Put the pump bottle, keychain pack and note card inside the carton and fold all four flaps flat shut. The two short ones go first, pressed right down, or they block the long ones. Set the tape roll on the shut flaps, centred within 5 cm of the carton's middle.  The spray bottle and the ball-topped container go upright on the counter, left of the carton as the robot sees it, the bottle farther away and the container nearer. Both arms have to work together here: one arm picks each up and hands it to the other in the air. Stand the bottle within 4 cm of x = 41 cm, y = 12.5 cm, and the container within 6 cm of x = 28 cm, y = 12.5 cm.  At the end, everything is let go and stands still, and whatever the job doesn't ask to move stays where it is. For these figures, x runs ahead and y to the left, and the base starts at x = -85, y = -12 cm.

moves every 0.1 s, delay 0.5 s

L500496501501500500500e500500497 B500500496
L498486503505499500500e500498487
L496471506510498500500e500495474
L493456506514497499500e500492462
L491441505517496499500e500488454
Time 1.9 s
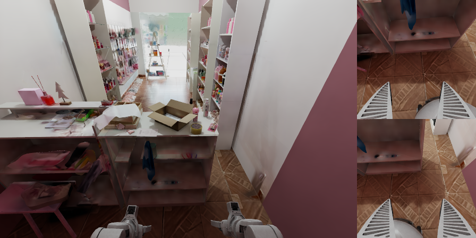C530 R562715349500586551600501498119e553609232 L449718343500589546600502498119e438609230 E500530

L490428502518496500500e501483449
L488418499519496500500e501479447
L486413497519495500500e501475449
L486414494517496500500e500474454
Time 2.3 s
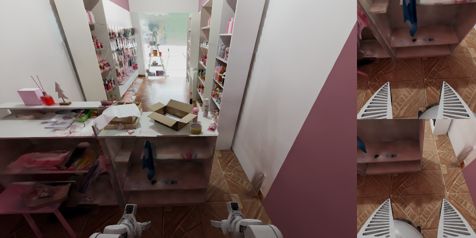C530 R562715349500586551600501498119e553609232 L448709346499584554600502499119e438607224 E500530

L488422493515497500500e500475461
L490437493512497500500e501479470
L494461494507498500500e501486481
L497484496e500494492
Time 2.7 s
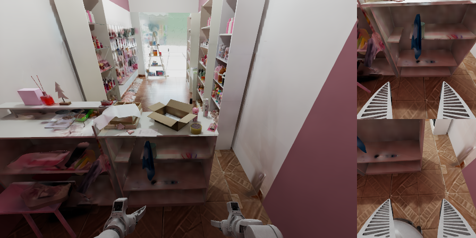C530 R562715349500586551600501498119e553609232 L444679349496567574600501505119e438601205 E500530

L499496499
hold
hold
hold
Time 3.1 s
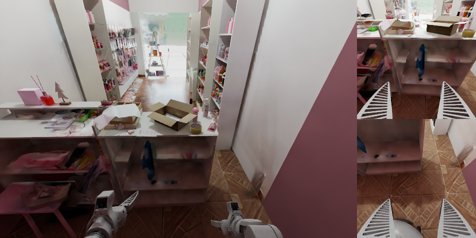C530 R562715349500586551600501498119e553609232 L440651347492551586600500509119e438593192 E500530

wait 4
R495496507502499501500e501500502
R479482527506495503500e506501506
R455462553512490507500e512503512
R434438575519486510500e518504519
R415417581523482513500e524504524
R400400573525477515500e530503529
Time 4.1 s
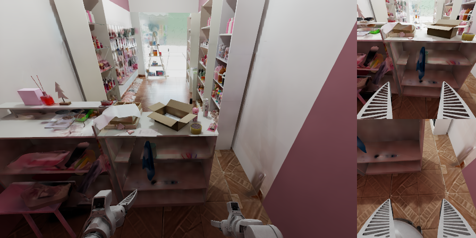C530 R562715349500586551600501498119e553609232 L439648346492550586600500509119e438591190 E500530

R393388556525474516500e535500534
R390383532524472518500e540497537
R396385506521471518500e544493539
R411394482518471517500e547488539
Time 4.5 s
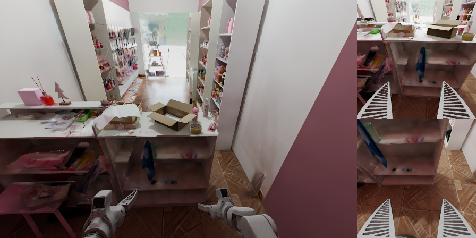C530 R540698369482575564598512515119e558610236 L439648346492550586600500509119e438591190 E500530

R431406465514472517500e549482538
R455420457510475516500e550477536
R478434458506480514500e551472532
R499445465503484513500e550468527
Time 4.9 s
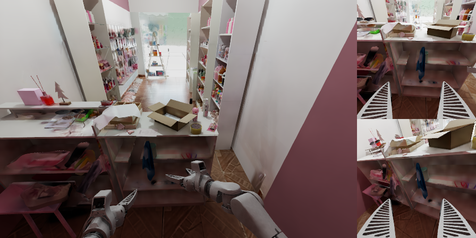C530 R493655384440542568580525555119e572609248 L439648346492550586600500509119e438591190 E500530

R517453477501489512500e547465522
R530459490499494510500e543463516
R538463502498498509500e539464511
R543468511499502508500e534466507
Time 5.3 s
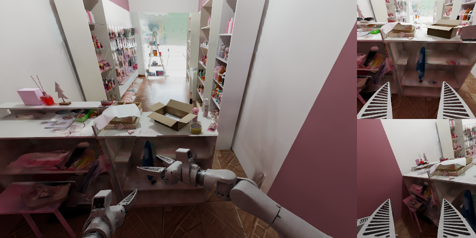C530 R465621366411514543545532583119e590603261 L439648346492550586600500509119e438591190 E500530

R543472517499504507500e528469503
R539476519499505505500e522474501
R531481517500504504500e516481500
R520488511501503502500e509488500
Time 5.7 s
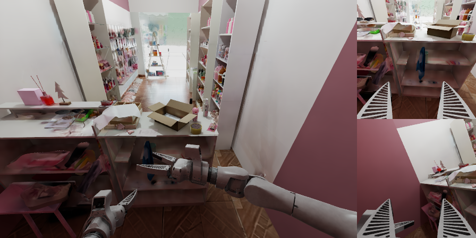C530 R470604355404498529526541588119e607590268 L439648346492550586600500509119e438591190 E500530

R510494507e504495500
R503497503
R501498502
R501498502
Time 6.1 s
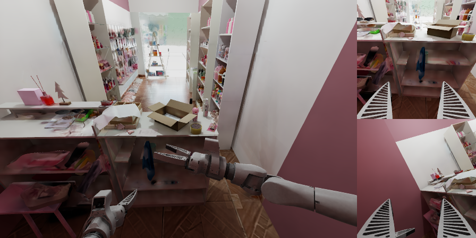C530 R486594360407490534526546585119e618579269 L439648346492550586600500509119e438591190 E500530

R501498502
R501499502
R501499502
hold
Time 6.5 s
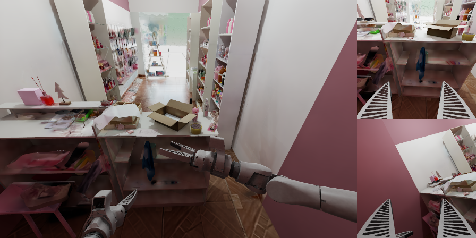C530 R488593361407489535527546585119e619577269 L439648346492550586600500509119e438591190 E500530

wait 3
R499498503499500501500e499500502
R494491510498502503500e498499506
R488483517496504504500e496498513
R482475525493506506500e494495519
R477471529490508507500e492492525
R473473532488509506500e491488531
R472479532486509504500e489483535
R472491529483509501500e488478538
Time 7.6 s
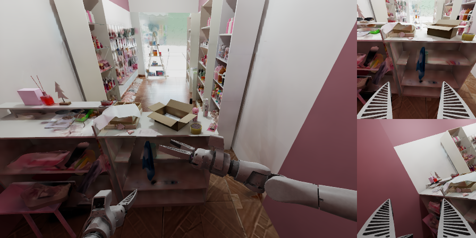C530 R488591364408488538528549583119e619577270 L439648346492550586600499509119e438591190 E500530

R474507524480509497500e488471540
R480525517478509492500e488465540
R493542509477510486500e488458539
R511557501477511480500e489452535
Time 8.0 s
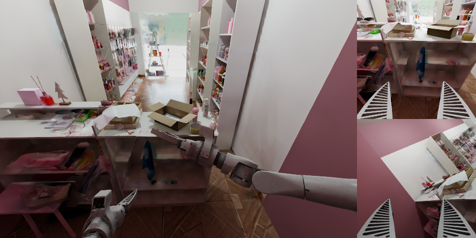C530 R480585377415489552534565568119e616573280 L439648346492550586600499509119e438591190 E500530

R534565494478512476500e490447531
R560568488479514472500e490443526
R585561485481516469500e491441520
R605548483484517468500e492442514
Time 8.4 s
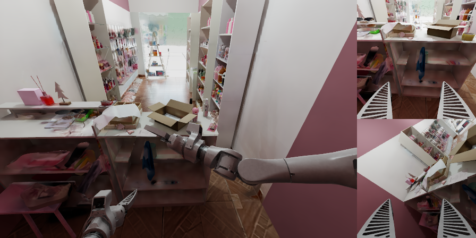C530 R474598386425516564548580536119e612562294 L439648346492550586600499509119e438591190 E500530

R618532481487517468500e493444508
R621515480489517470500e494448504
R612500480491517474500e495454500
R595490481494515478500e495462498
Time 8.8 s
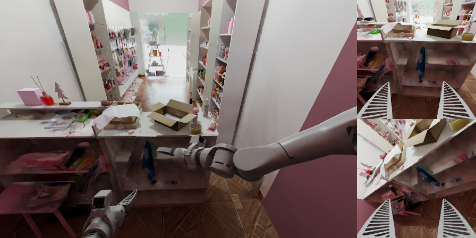C530 R494631381454563563579562496119e609543305 L439648346492550586600499509119e438591190 E500530

R571487485496511484500e496472498
R542490491498506491500e498482498
R516494498500502496500e499492499
R504498500
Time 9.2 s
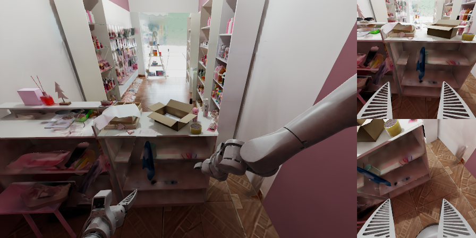C530 R543646370503586551591519464119e607523308 L439648346492550586600499509119e438591190 E500530

hold
hold
hold
B505499501
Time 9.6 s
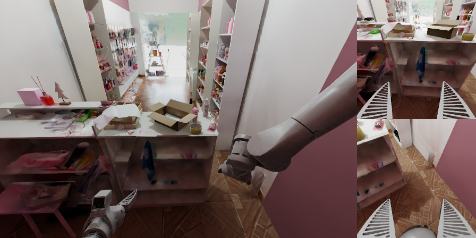C530 R568642364526586544587499451119e605513307 L439648346492550586600499509119e438591190 E500530

B510499501
B515499501
B519498501
B521498500
B522497500
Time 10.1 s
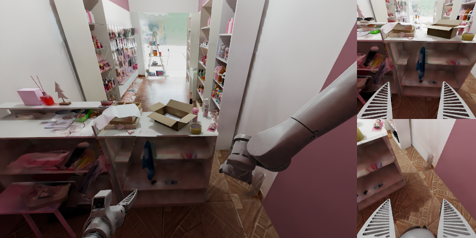C530 R568642364527585544587498451119e605513307 L439648346492550586600499509119e438591190 E500530

B522497501
B522497501
B522496501
B522496500
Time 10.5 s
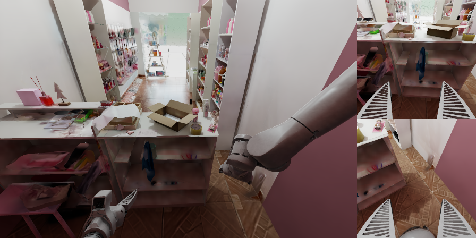C530 R566641364527585545587499451119e603512306 L437648345492550586600499510119e436591189 E500530

B522496500
B522496501
B522497501
B522497501
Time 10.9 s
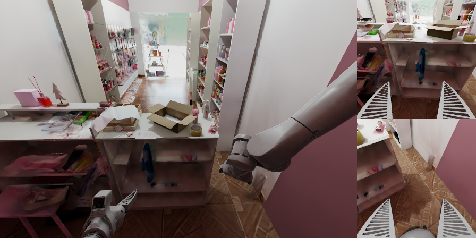C530 R568645363526585545588499452119e605515306 L439651343491550586599499510119e439594187 E500530

B522497501
B522496501
B522496501
B522496500
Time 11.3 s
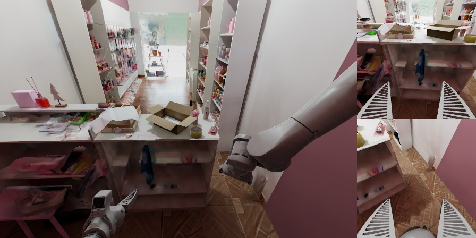C529 R569642366526585545588498452119e607513310 L440648346491550586599499511119e441591190 E500530

B522496501
B522496501
B522496501
B522496501
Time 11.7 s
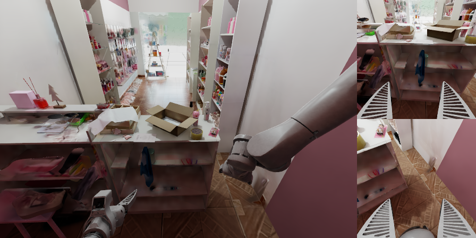C530 R564640364527585545587498451119e601511307 L435647345492550586599499510119e435590189 E500530

B522497501
B522497501
B522497501
B522496501
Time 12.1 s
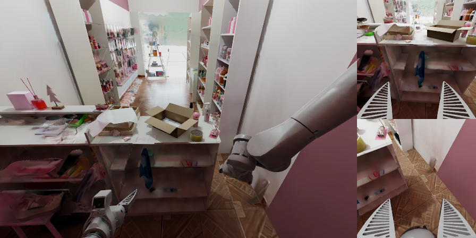C530 R570645362526585545588498452119e607516305 L441651342491550586599499510119e441595186 E500530

B522496501
B522496501
B522496501
B522496501
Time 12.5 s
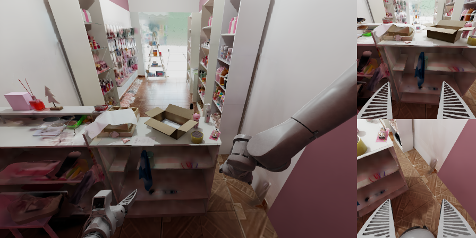C530 R566644367527585545587498451119e603514309 L437650348492550586600499510119e436593192 E500530

B522497501
B522497501
B522497501
B522496501
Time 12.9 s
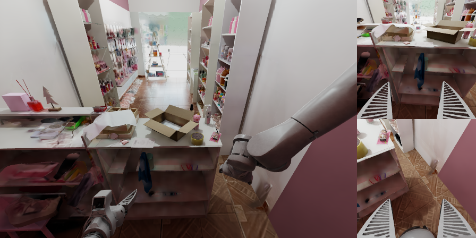C530 R564644367527585545587498451119e601514310 L435650348492550586600499510119e435593192 E500530

B522496501
B522496501
B522496501
B522496501
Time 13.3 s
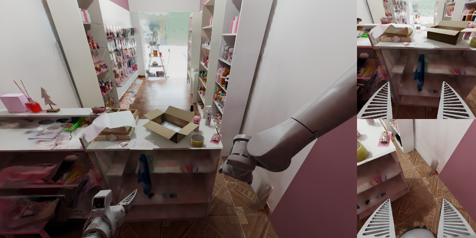C530 R569648360527585544587498450119e606518302 L441654342492550586600499509119e438597186 E500530

B522496501
B522496501
B522497501
B522497501
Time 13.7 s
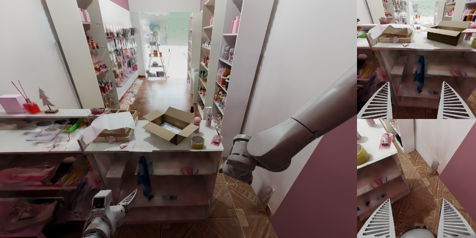C530 R569644364527585545587498451119e606514306 L440650345492550586600499510119e439593189 E500530

B522497501
B523496501
B523496501
B523496501
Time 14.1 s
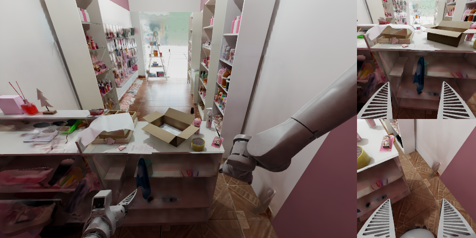C530 R567643367527585545587498451119e604514309 L439649348492550586600499510119e437593192 E500530

B522496501
B522496500
B522496501
B522496501
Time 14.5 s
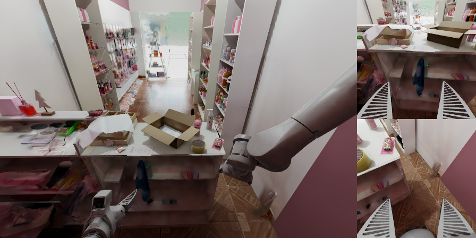C531 R567643363527585545587498451119e604513305 L439649344492550586600499510119e438592188 E500530

B522497501
B522497501
B522497501
B522496501
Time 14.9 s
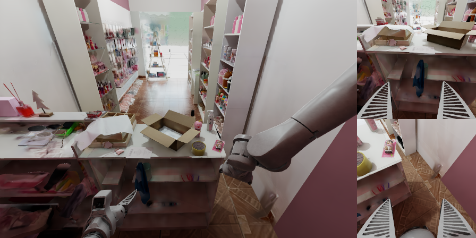C530 R567644363526585545588498452119e605515307 L439651343491550586599499511119e440594187 E500530

B522496501
B522496501
B522496501
B522496501
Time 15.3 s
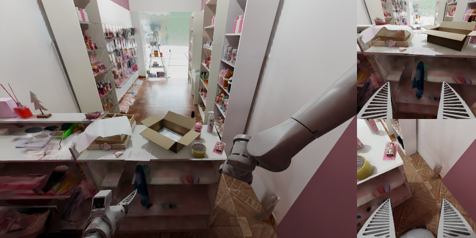C530 R568642365526585545588498452119e605512308 L439648346491550586599499511119e439591189 E500530

B522496501
B522497501
B522497501
B522497501
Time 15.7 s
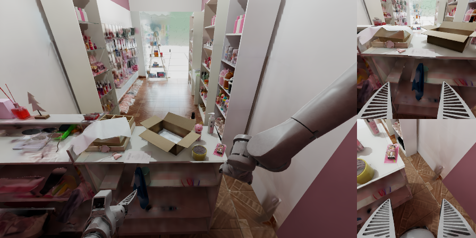C530 R567643365527585545587498451119e604514308 L439650347492550586600499509119e437593191 E500530

B522496501
B522496501
B522496501
B522496501
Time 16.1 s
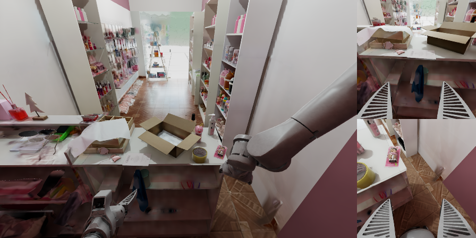C531 R564646362526585545587498452119e602516305 L436652343491550586599499510119e436595186 E500530

B522496501
B522496501
B522496501
B522497501
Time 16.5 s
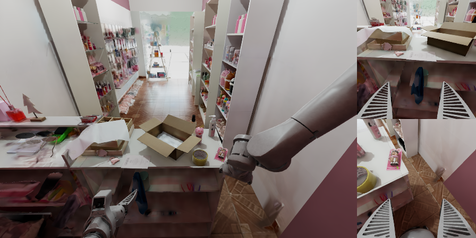C530 R568640365527585545587498451119e606510307 L440646346492550586599499510119e439589190 E500530

B522497501
B522497501
B522496501
B522496501
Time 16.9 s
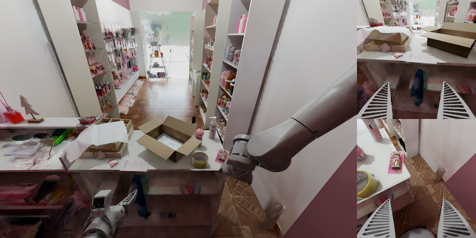C529 R568641366526585545588498452119e606511309 L440647346491550586599499511119e441590189 E500530

B522496501
B522496501
B522496501
B522496501
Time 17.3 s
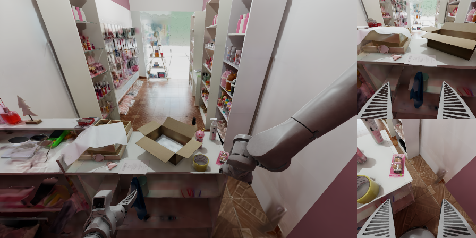C529 R567639364527585544586498450119e603509306 L438645348493550586600499508119e434588191 E500530

B522496501
B522497501
B522497501
B522497501
